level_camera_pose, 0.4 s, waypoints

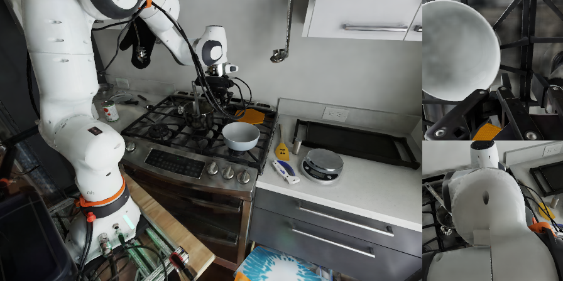R 28 455 868, 5 100 -5, -92 7 40, 32. Camera 656, -1 59 81, 100 2 0
R507614467505600495408507540032

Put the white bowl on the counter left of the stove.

R515615457514599496403514520035
